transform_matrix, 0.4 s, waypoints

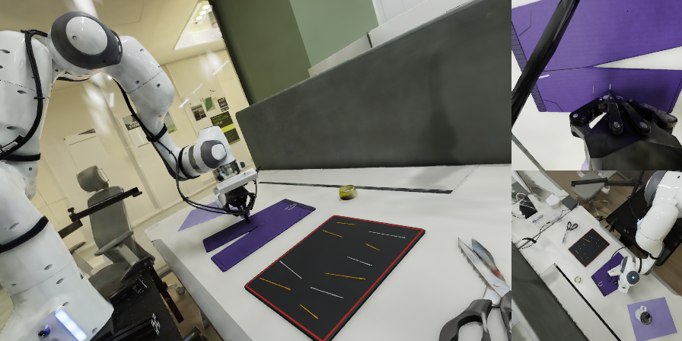R 515 143 19, 0 0 -100, -96 28 0, 0. Camera 167 -677 353, 48 86 -20, 77 -52 -37
matrix: -0.284 -0.959 -0.003 0.515 -0.959 0.284 -0.005 0.143 0.005 0.001 -1.000 0.019; gripper: 0.000

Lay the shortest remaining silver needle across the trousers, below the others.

matrix: -0.287 -0.958 -0.002 0.515 -0.958 0.287 -0.004 0.143 0.005 0.001 -1.000 0.022; gripper: 0.015
